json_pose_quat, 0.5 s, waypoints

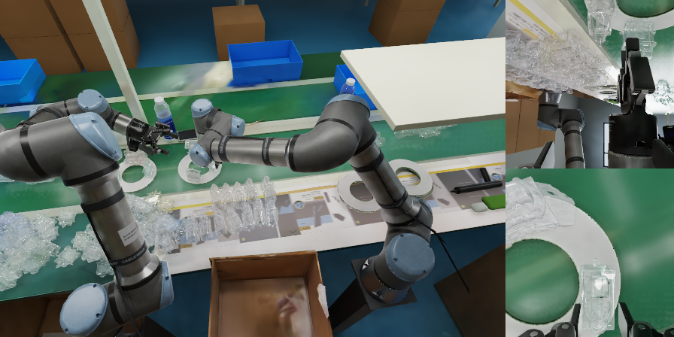R 557 99 58, 0 -1 -100, -39 -92 1, 36. L 550 232 207, -36 -87 -34, 93 -37 -3, 87. Camera -221 47 960, 63 -10 -77, -16 -99 0
{"right": {"position": [0.557, 0.099, 0.058], "rotation": [0.004, 0.980, -0.200, 0.002], "gripper": 0.036}, "left": {"position": [0.550, 0.232, 0.207], "rotation": [0.311, 0.674, 0.466, -0.482], "gripper": 0.087}}

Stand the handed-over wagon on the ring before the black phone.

{"right": {"position": [0.558, 0.099, 0.090], "rotation": [0.002, 0.980, -0.199, 0.002], "gripper": 0.052}, "left": {"rotation": [0.310, 0.672, 0.468, -0.484], "gripper": 0.088}}
